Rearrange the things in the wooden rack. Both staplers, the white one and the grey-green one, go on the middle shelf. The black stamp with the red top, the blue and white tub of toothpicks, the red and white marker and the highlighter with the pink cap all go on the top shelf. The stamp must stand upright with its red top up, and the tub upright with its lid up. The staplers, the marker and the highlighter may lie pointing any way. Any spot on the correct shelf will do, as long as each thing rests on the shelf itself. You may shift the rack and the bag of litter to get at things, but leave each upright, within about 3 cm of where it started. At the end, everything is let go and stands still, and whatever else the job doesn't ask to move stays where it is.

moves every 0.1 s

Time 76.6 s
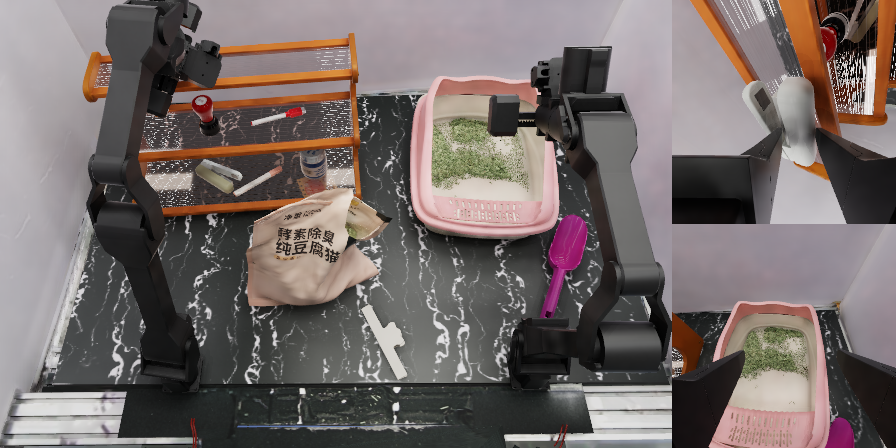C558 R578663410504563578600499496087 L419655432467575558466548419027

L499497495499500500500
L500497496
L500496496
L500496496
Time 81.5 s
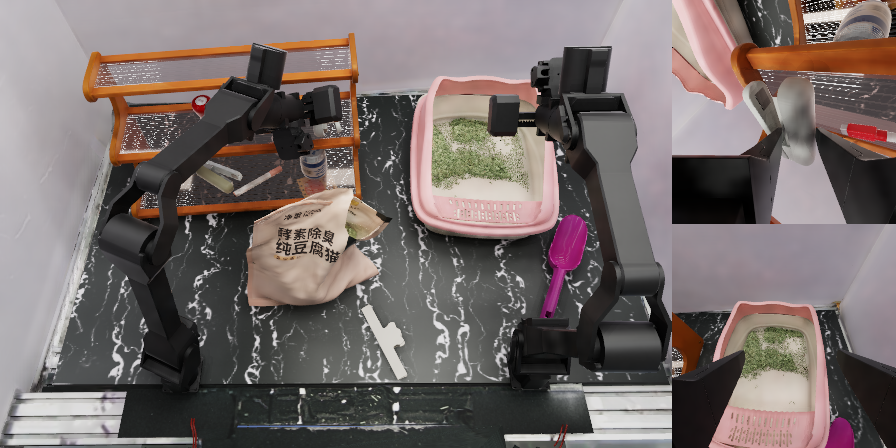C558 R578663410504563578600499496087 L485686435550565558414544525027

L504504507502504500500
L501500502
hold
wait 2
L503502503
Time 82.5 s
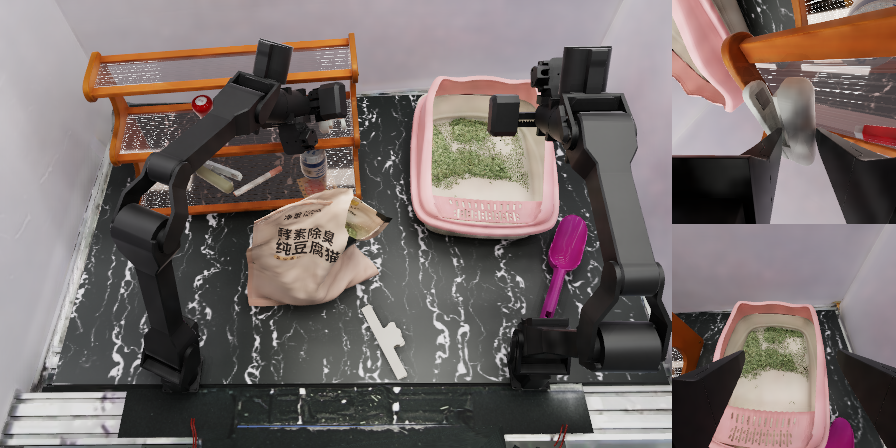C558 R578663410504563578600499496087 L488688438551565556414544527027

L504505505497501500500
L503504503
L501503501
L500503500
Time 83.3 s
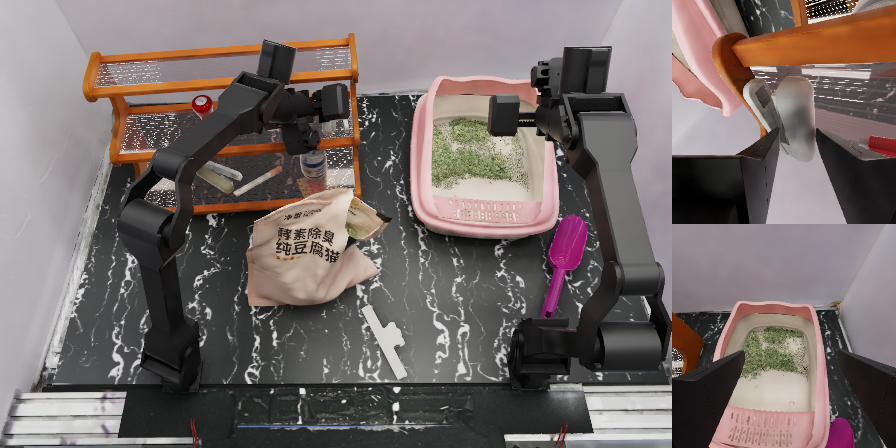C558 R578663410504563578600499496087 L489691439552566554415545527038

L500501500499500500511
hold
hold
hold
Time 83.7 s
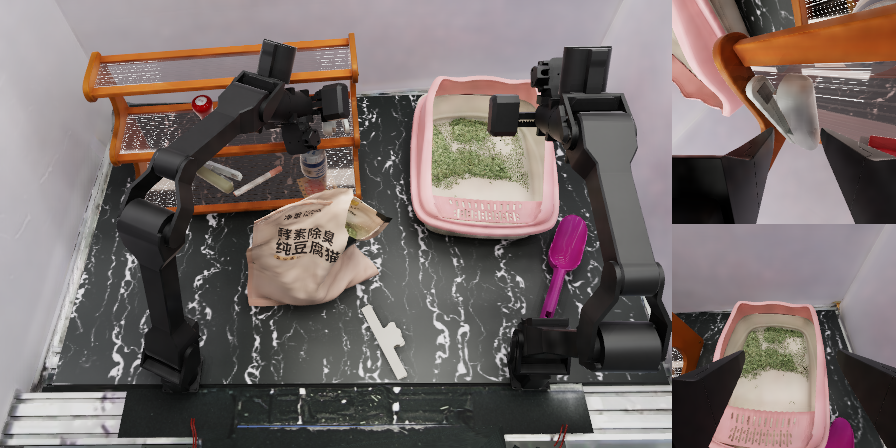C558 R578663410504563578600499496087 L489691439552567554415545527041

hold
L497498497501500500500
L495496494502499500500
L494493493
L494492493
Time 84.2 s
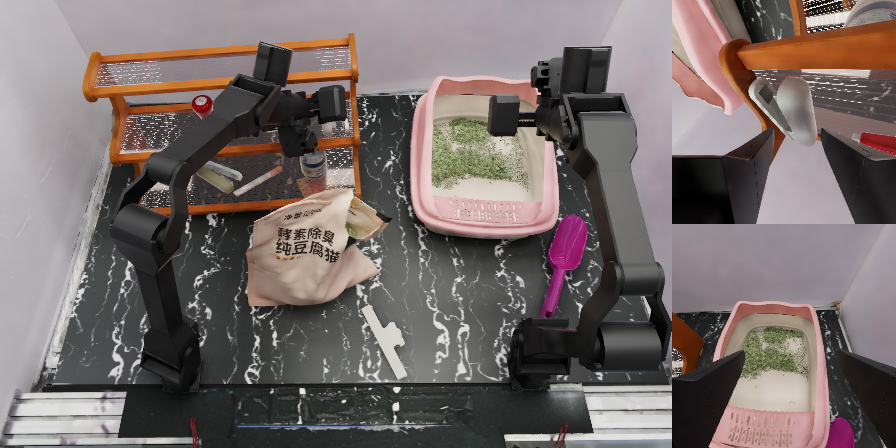C558 R578663410504563578600499496087 L488689437551566555414544527041

L495495496
L498499498
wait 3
L498499500501500501500
L489498500504498502500
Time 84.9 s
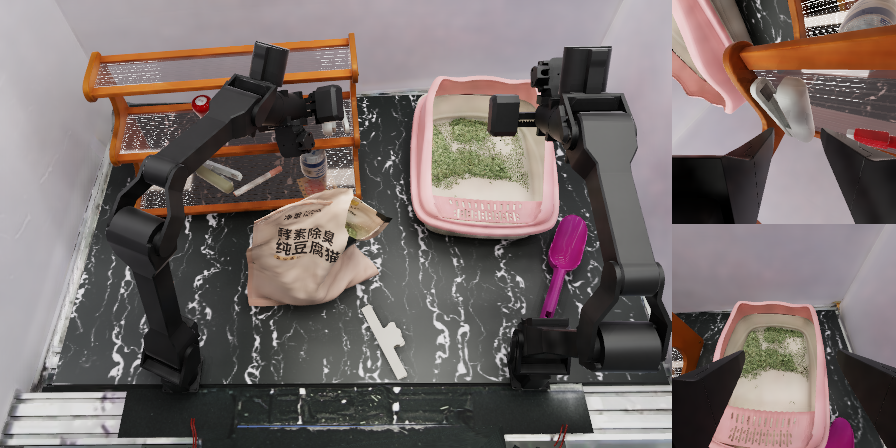C558 R578663410504563578600499496087 L486688436551565556414544527041

L477495500508495504500
L466495499510492506500
L458494496512490507500
L451494493514488509500
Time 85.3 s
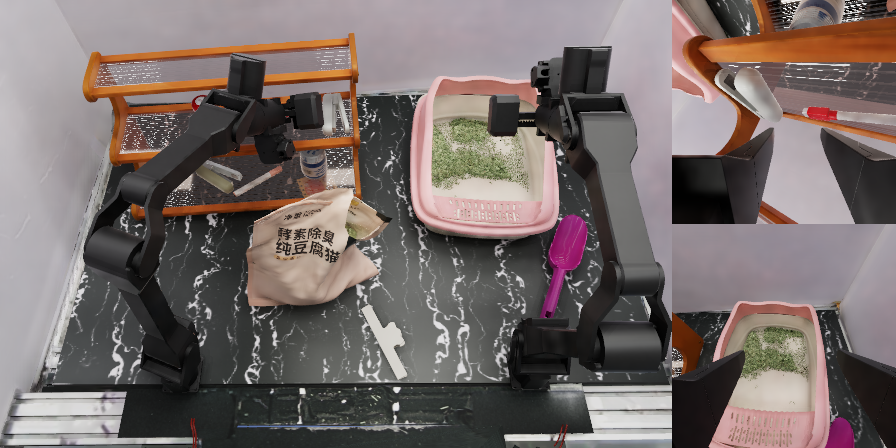C558 R578663410504563578600499496087 L472686435539560570408533523041

L446494489515487510500
L443497485515486510500
L443499481514485510500
L445500478513485511500
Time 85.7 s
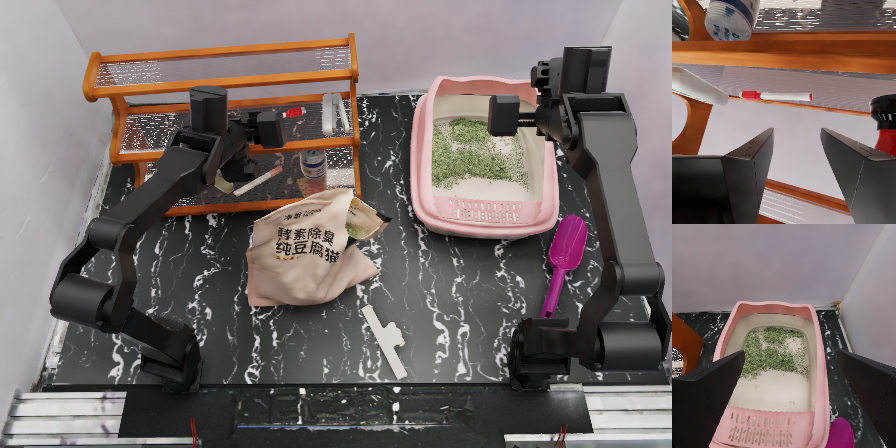C558 R578663410504563578600499496087 L449684429516548586402515509041

L449501476512485510500
L455503477510486509500
L463503479508488507500
L472503483506491505500
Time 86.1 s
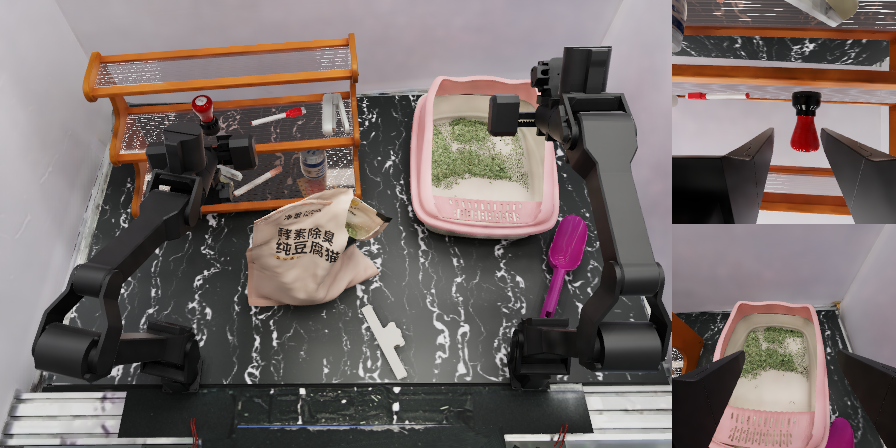C558 R578663410504563578600499496087 L432685420495536593400503493041

L484502489504495503500
L493501496502498501500
L498499499
hold
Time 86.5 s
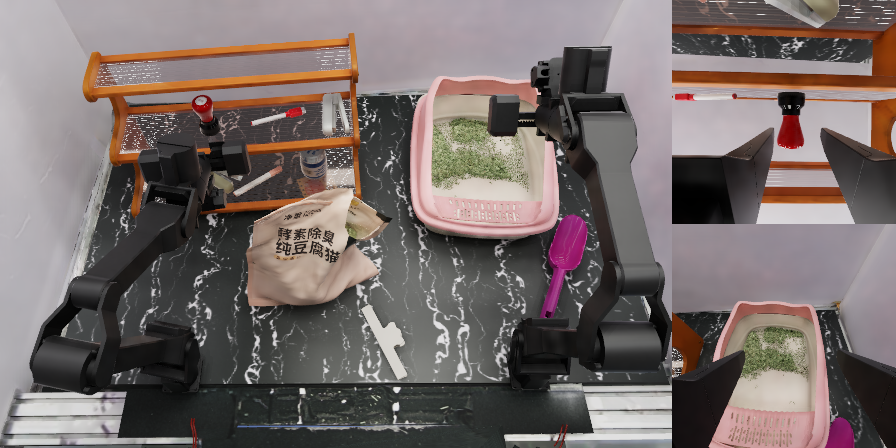C558 R578663410504563578600499496087 L429685418492533594400502490041

hold
hold
hold
L500502506499500501519
L499502512499499501519
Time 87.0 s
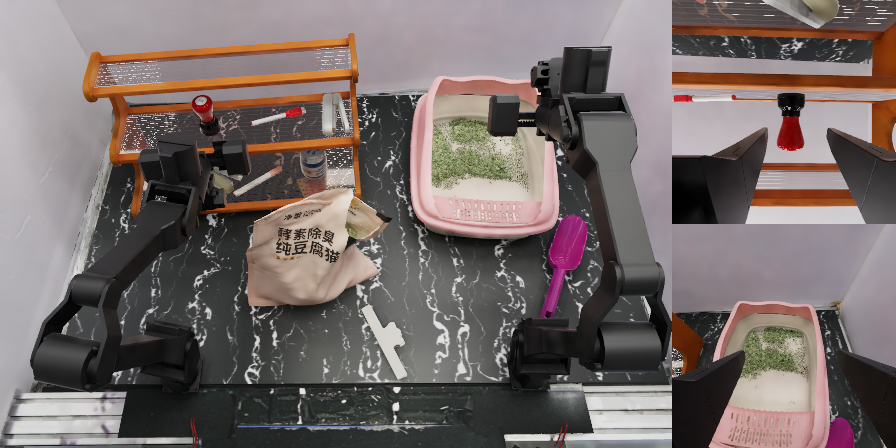C558 R578663410504563578600499496087 L429685420491534594400501490058

L499502515500499500508
L500501515
L500502515
L500501515
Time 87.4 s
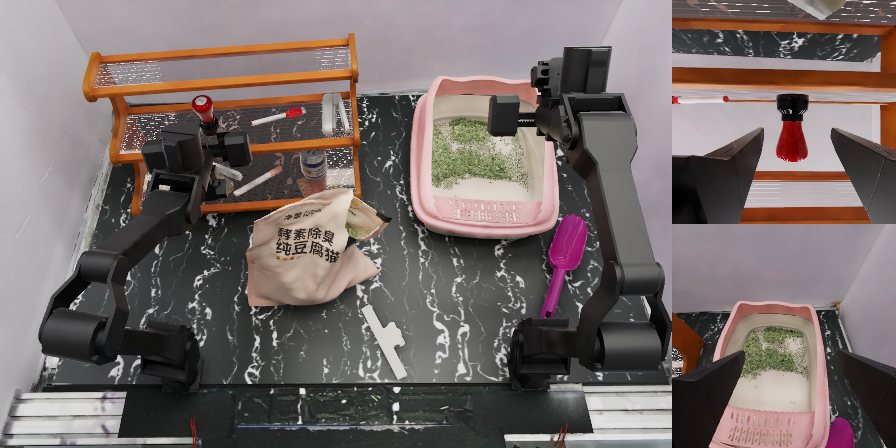C558 R578663410504563578600499496087 L429687426491534593401501490060

L500502514
L499502514
L499502515
L500501515
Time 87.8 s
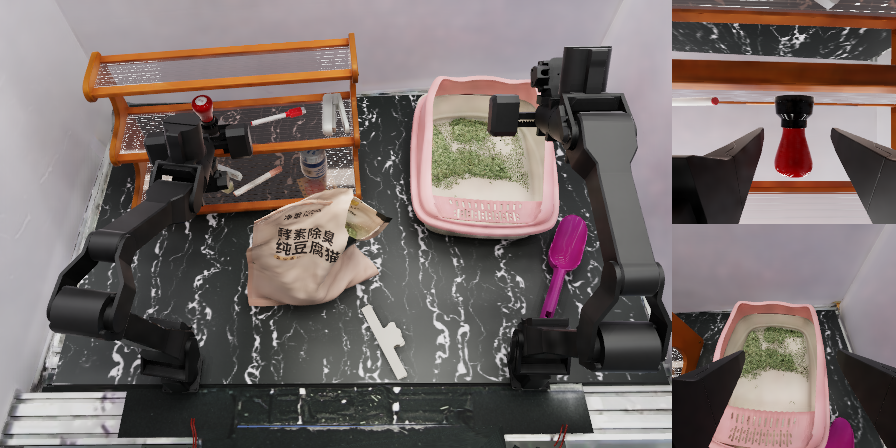C558 R578663410504563578600499496087 L428688431491534593401501489060

L500501515
L499501515
L499501515
L499502515
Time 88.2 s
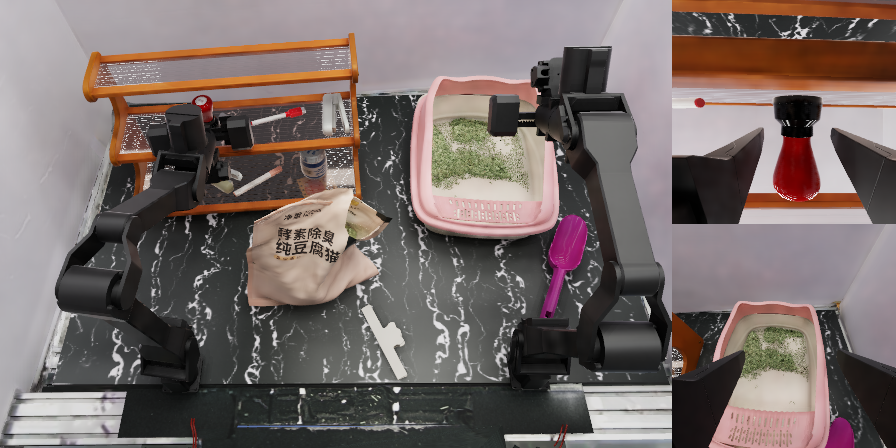C558 R578663410504563578600499496087 L428689437491535593401501490060

L500501509500501500495
L499500503500501500495
L500499500500500500491
L500499500500500500491
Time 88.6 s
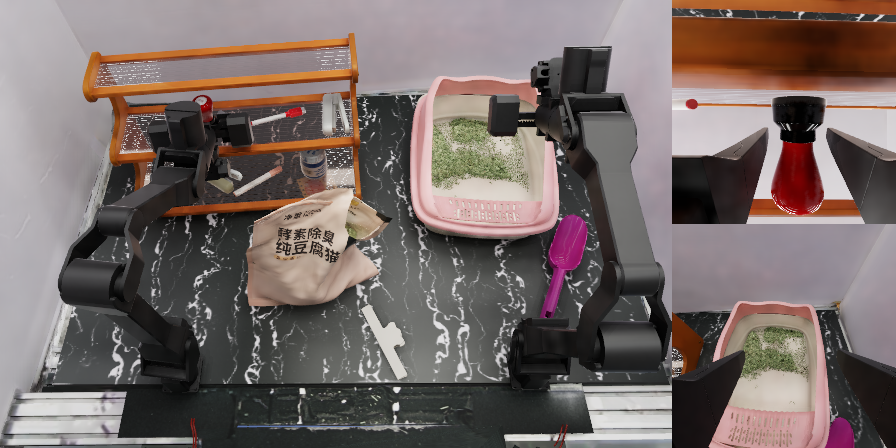C558 R578663410504563578600499496087 L428689439492535593400501490046

L500499500500500500495
L501499500500500500491
L500499500500500500491
L500500501500500500491
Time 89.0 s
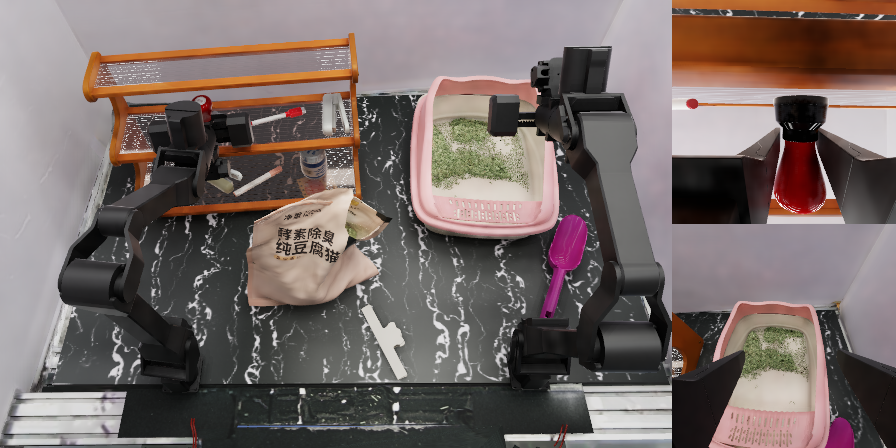C558 R578663410504563578600499496087 L428689439491535593400501490030

L500500500500500500491
L500500500500500500495
L500501500500500500491
L500501500500500500495
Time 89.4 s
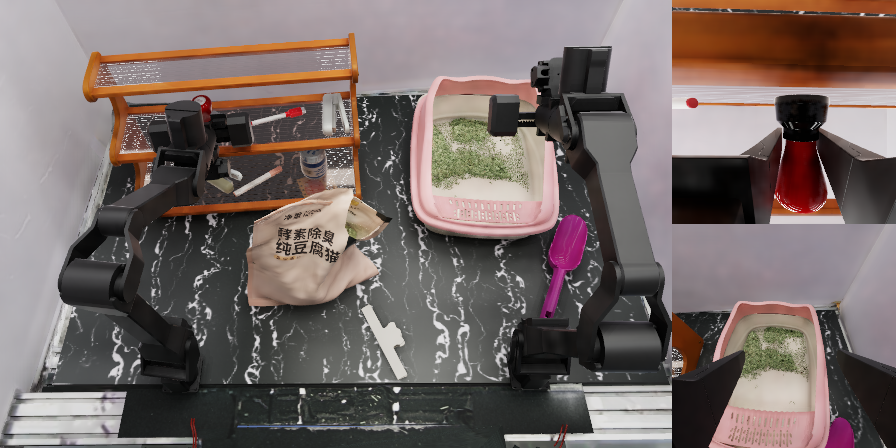C558 R578663410504563578600499496087 L428689439491535593400501490027

L500500500500500500495
L500495499500500500495
L500491498500500500505
L500490494
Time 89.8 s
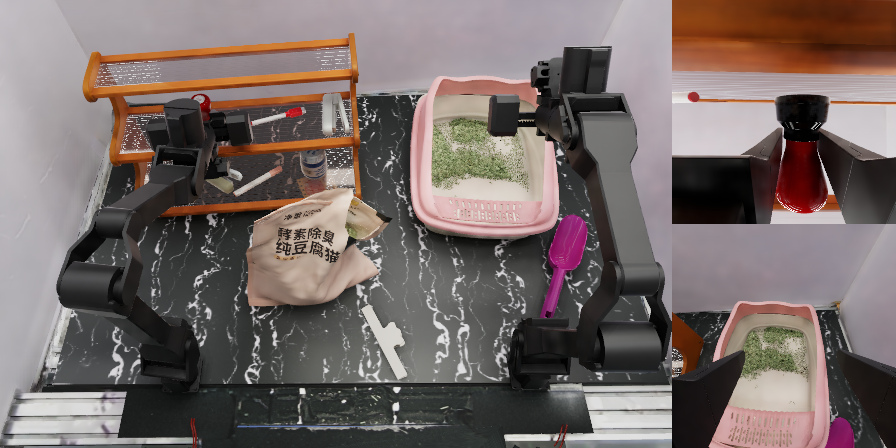C558 R578663410504563578600499496087 L428688438491535593400501490026

L500493489
L501497487
L500498487
L500498492
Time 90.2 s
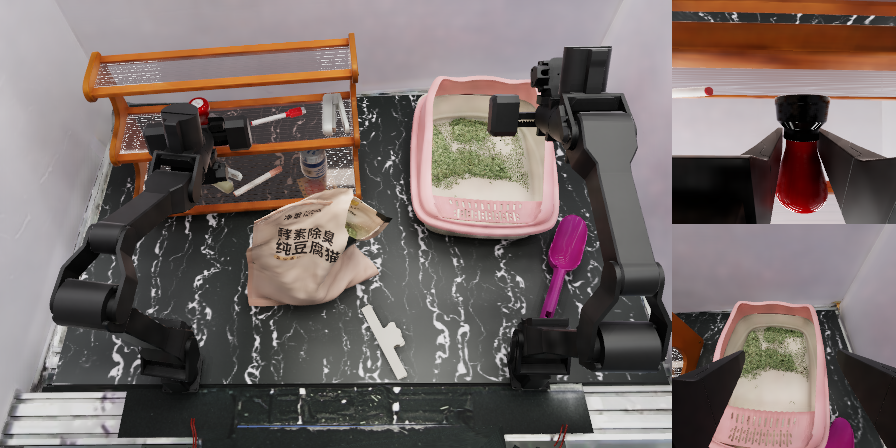C558 R578663410504563578600499496087 L428685434492535593400501491026

L500499492
L500499491
L500498491
L500499492
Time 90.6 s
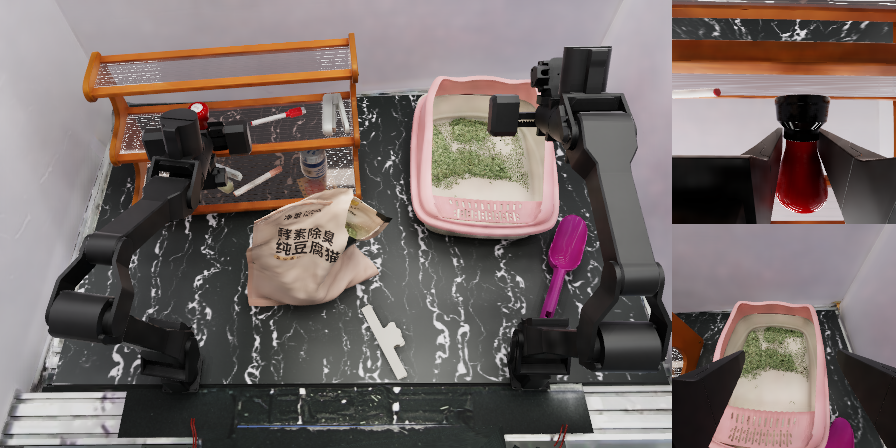C558 R578663410504563578600499496087 L429685430492535593400501491026

L500498493
L500499493
L500499494
L500499494
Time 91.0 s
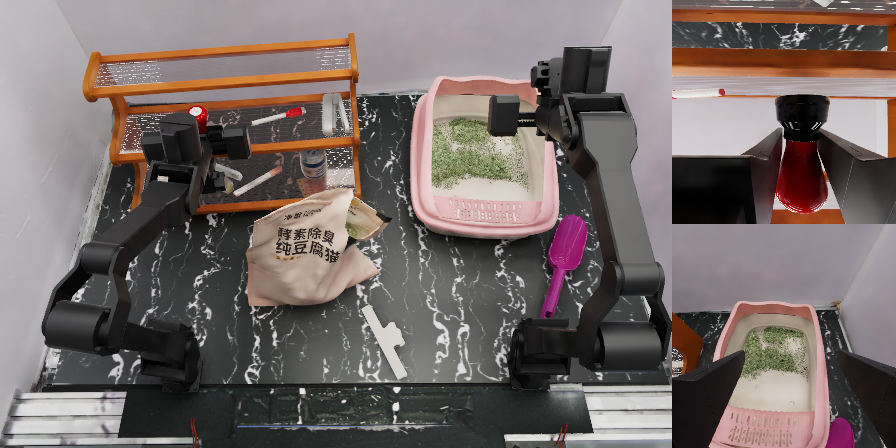C558 R578663410504563578600499496087 L429685427492535593400501491026

L500499495
L500499495
L500499495
L499500495
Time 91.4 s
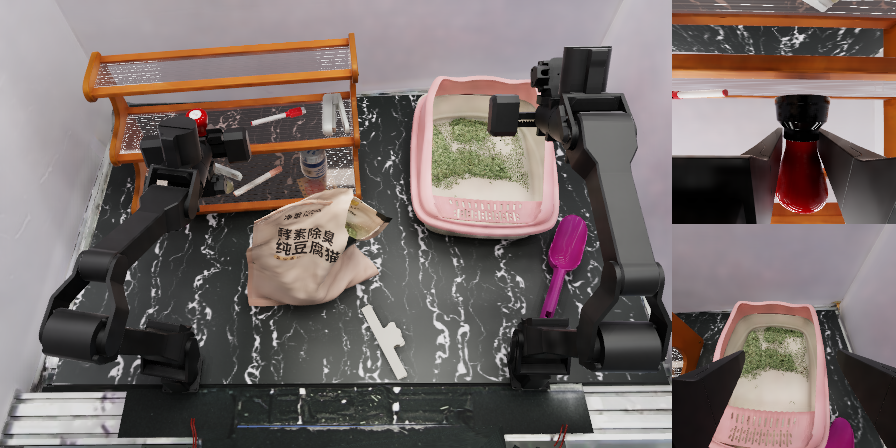C558 R578663410504563578600499496087 L429684425492535593400501491026

L499499496
L500499496
L500499496
L500500495
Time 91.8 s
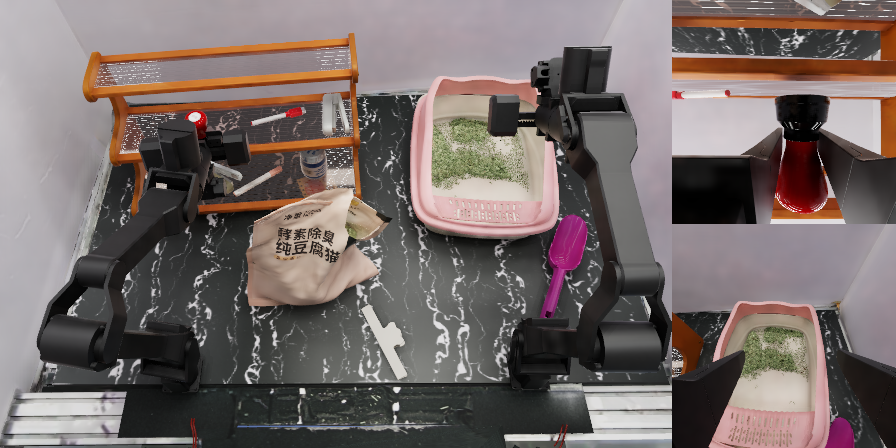C558 R578663410504563578600499496087 L429684424492535593400501491026

L500500495
L500499495
L500499496
L500500497
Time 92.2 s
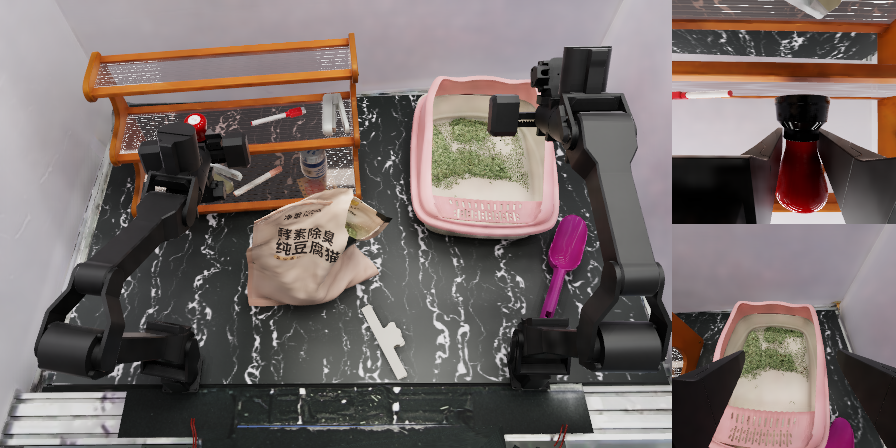C558 R578663410504563578600499496087 L429684422492535593400501491026

hold
hold
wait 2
L497496500500499500500
L492486500500496500500
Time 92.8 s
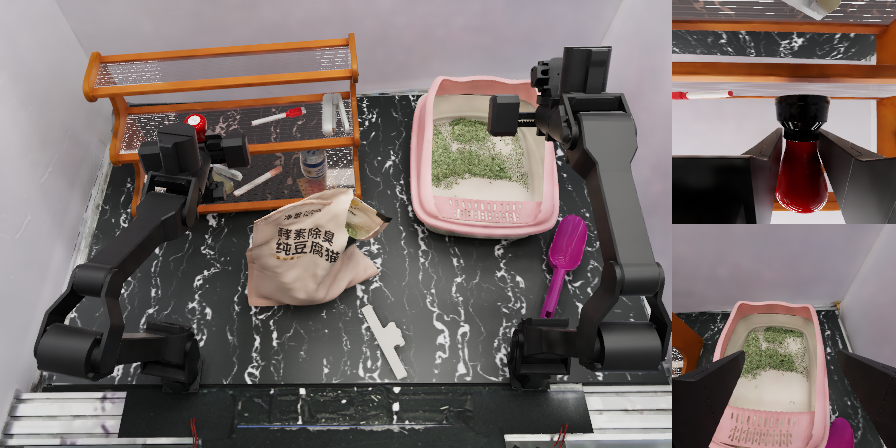C558 R578663410504563578600499496087 L428683422491535593401501490026

L485472499500493499500
L478460495500490499500
L474454490500489499500
L472451484500488499500
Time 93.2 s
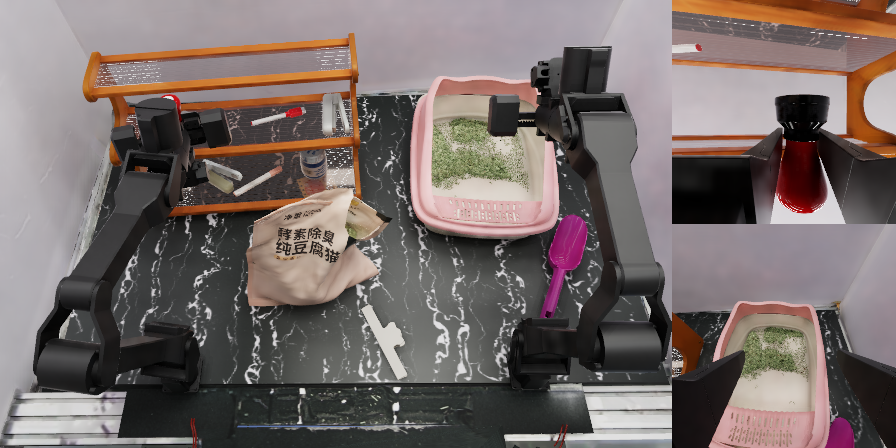C558 R578663410504563578600499496087 L419667419478535591403502476026

L473452479500488499500
L476457476500489500500
L480467478500491500500
L488480485500494500500
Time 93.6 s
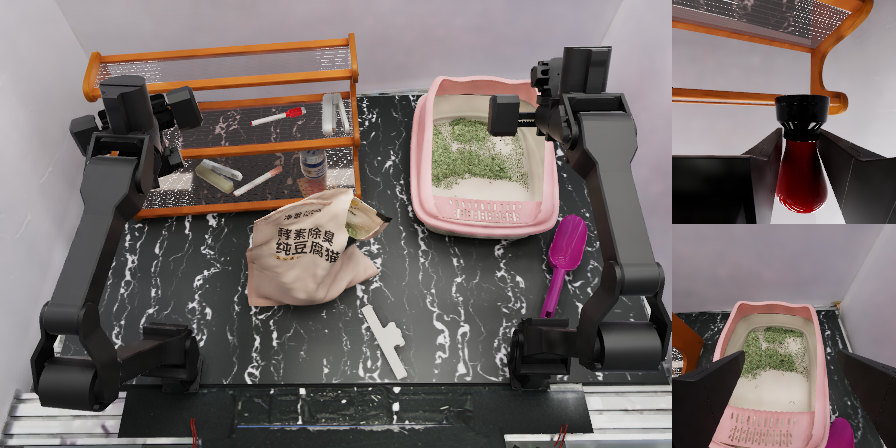C558 R578663410504563578600499496087 L410652411466535587407502463026

L495491494
L499498498
hold
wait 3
L498498507
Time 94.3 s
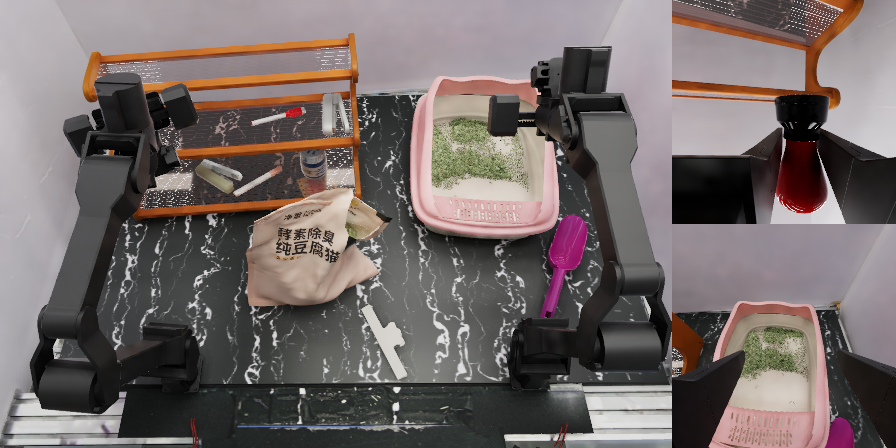C558 R578663410504563578600499496087 L409651410464535587408502461026

L491495524501499500500
L481494545500497501500
L472497559500497501500
L465501561500497501500
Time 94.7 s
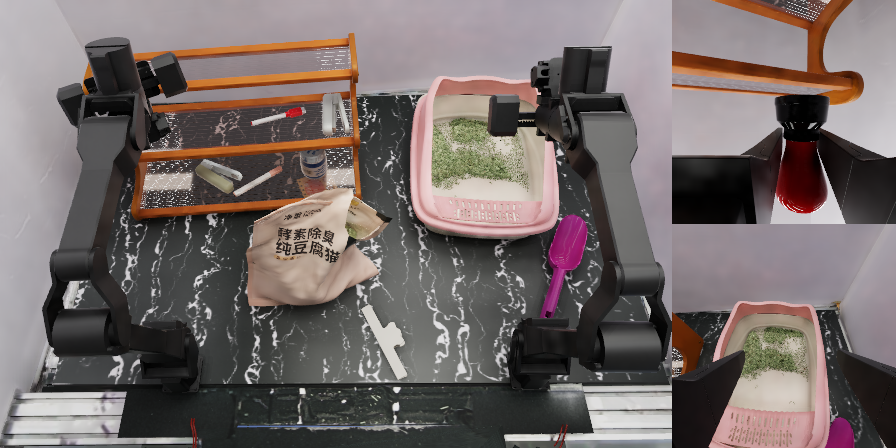C558 R578663410504563578600499496087 L403649425461535585409502458026

L465505553500497501500
L475506535
L489502515
L498500503
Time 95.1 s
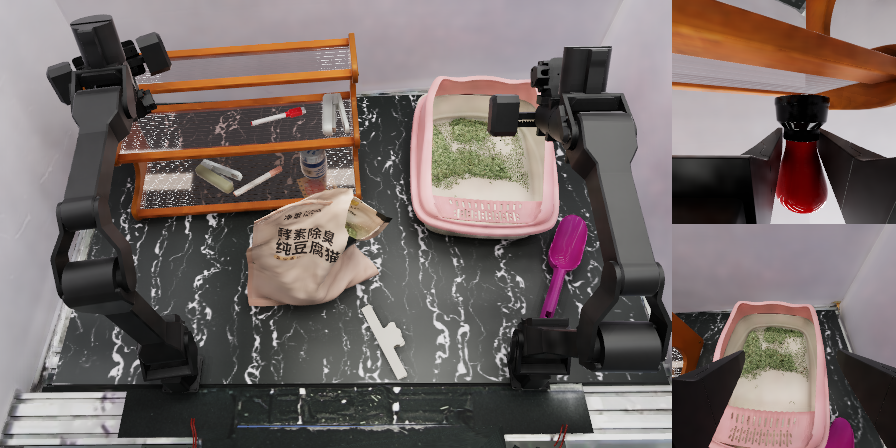C558 R578663410504563578600499496087 L392652440459535584410501456026

hold
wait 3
L500502501
L500503502
L500503503
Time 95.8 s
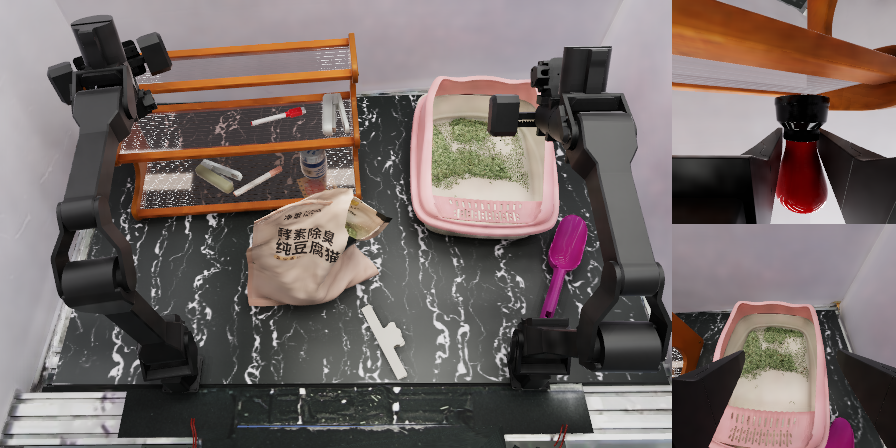C558 R578663410504563578600499496087 L392652440459535584410501456026

L500504503
L500503502
L500504501
L501504501
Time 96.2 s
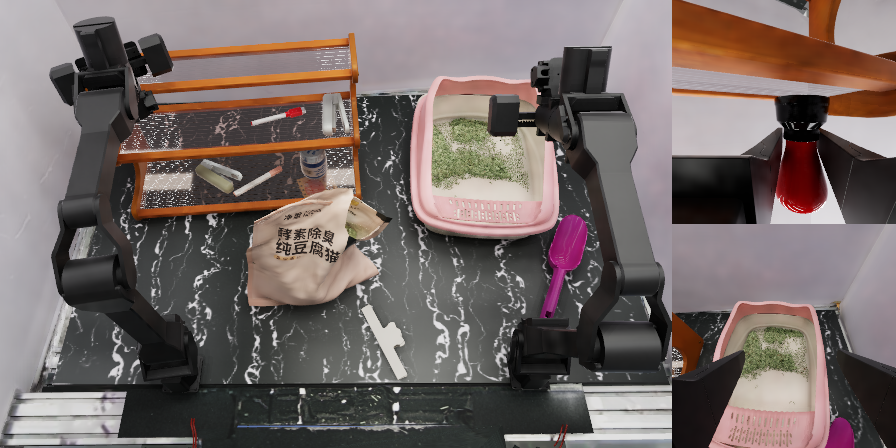C558 R578663410504563578600499496087 L393654441459535584410501456026

L500505500
L499504500
L500502500501499500536
L500500500501499500536
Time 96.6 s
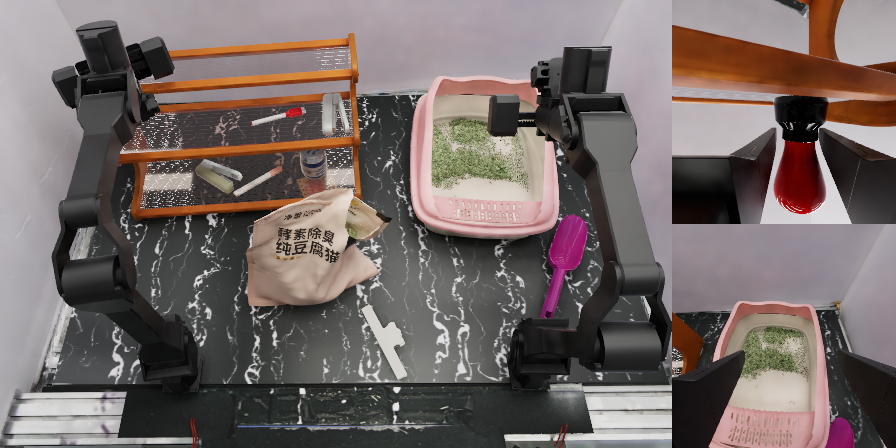C558 R578663410504563578600499496087 L392655441459534584410501456048

L500500500500500500524
hold
hold
hold
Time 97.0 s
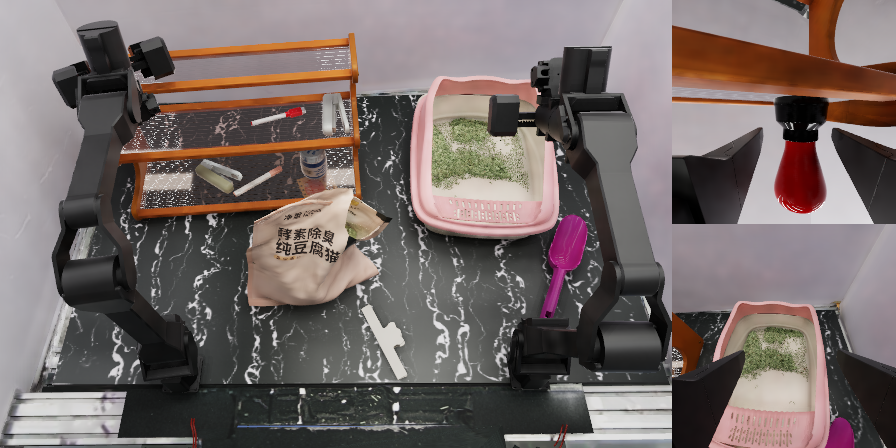C558 R578663410504563578600499496087 L393655441459534584410501456061

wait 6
L502500496
L507500486499500499500
L512500471498501497500
L516502457497501496500
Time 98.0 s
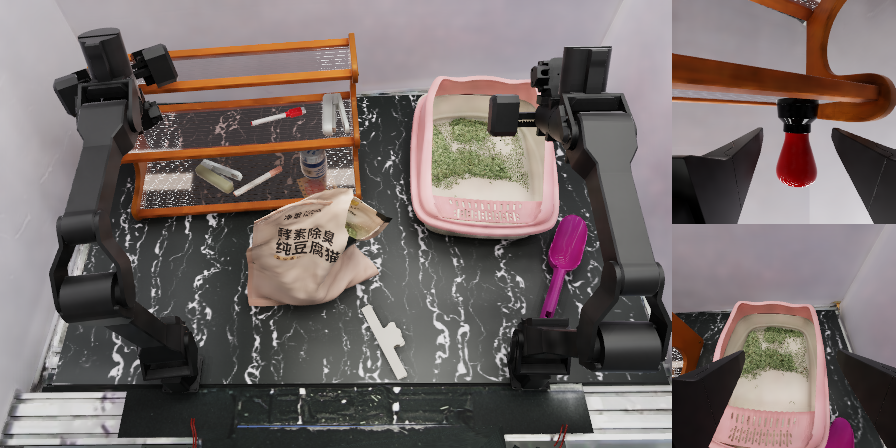C558 R578663410504563578600499496087 L396654433460537584410502457061

L519505447496502496500
L520510440495502495500
L519515436495501495500
L517521436495501495500
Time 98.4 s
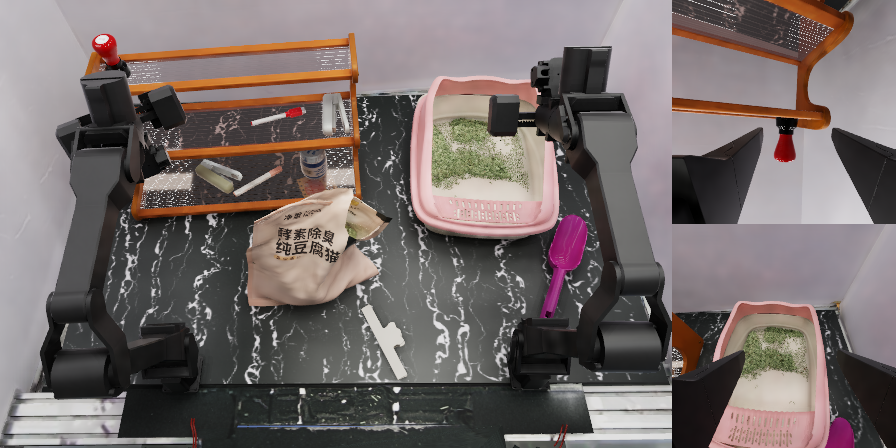C558 R578663410504563578600499496087 L403657412464543583409506458061

L513525440495502496500
L510527447495502496500
L508526456496501497500
L506521468497500497500
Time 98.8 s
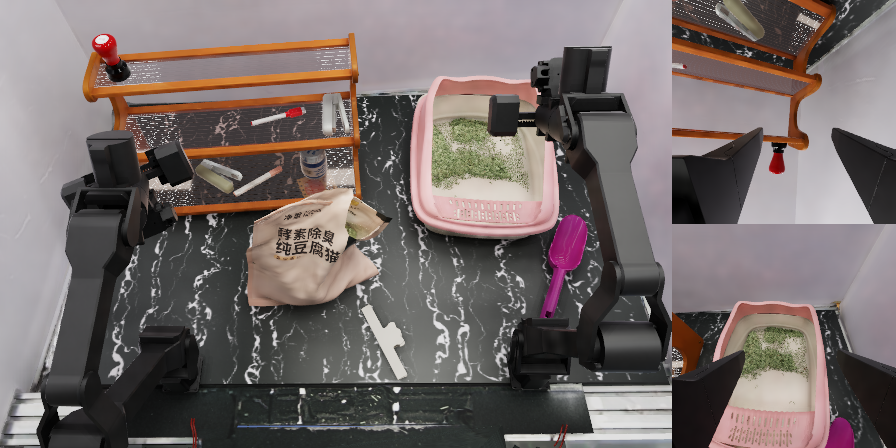C558 R578663410504563578600499496087 L408668389469550581409508460061

L502513481
L500505492
L500502498
hold
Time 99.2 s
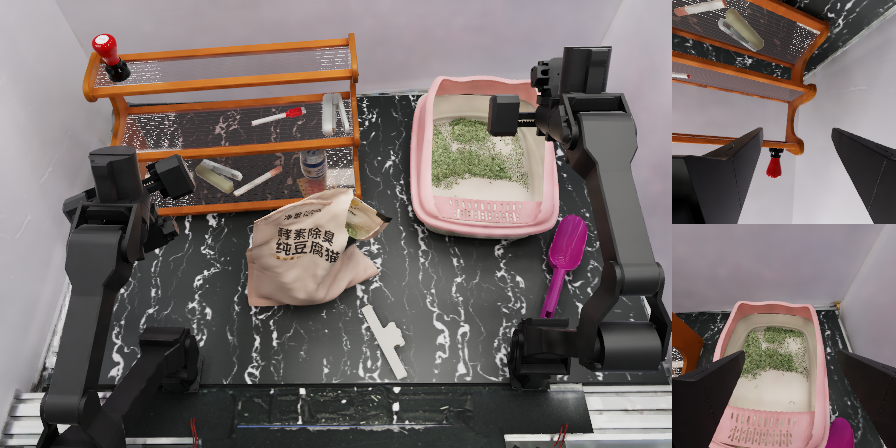C558 R578663410504563578600499496087 L409670385469551580409509459061

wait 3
L501502503499501500500
L504509513497501499500
L510520524496501497500
L516530534494501496500
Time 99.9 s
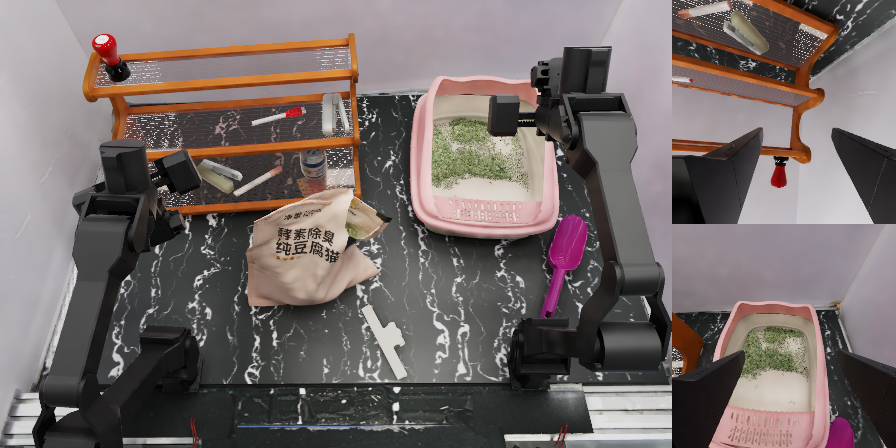C558 R578663410504563578600499496087 L411675391471555579409509460061

L520541538492500495500
L525550539491501495500
L528558536490501495500
L529562530490500496500
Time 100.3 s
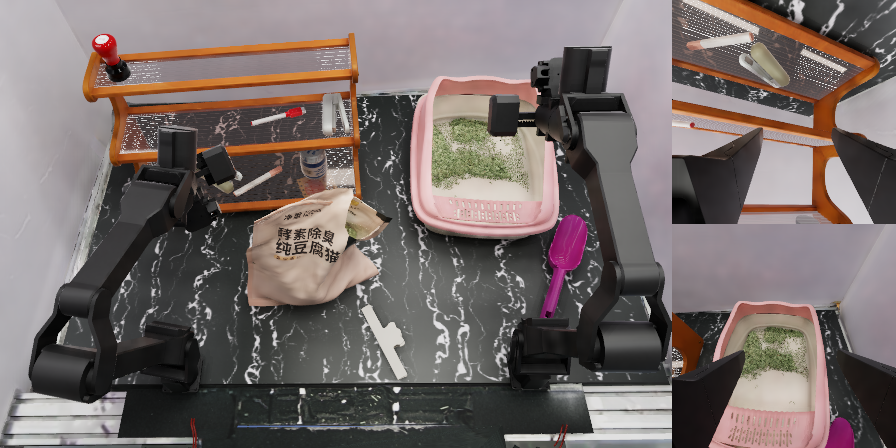C558 R578663410504563578600499496087 L420693405475565572409510460061

L528562522491499497500
L526558514492499498500
L522551508493500499500
L516540504495500499500
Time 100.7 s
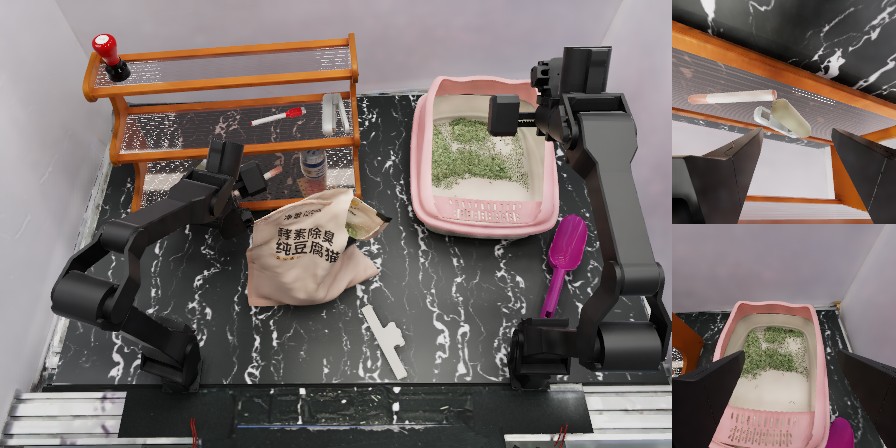C558 R578663410504563578600499496087 L431718411477574563410507458061

L509525501497500499500
L504510500
L501502500
hold
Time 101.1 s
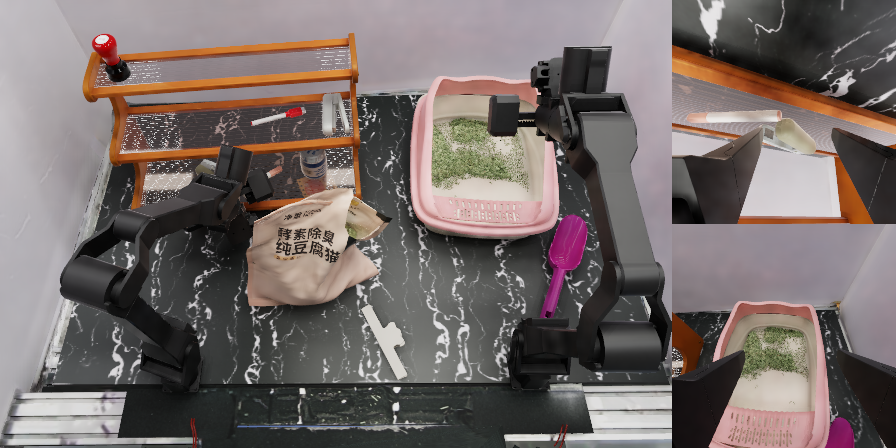C558 R578663410504563578600499496087 L433723411477576561410507458061

hold
hold
L500500506500502502525
L500500511500503504525
L500500515500504504513
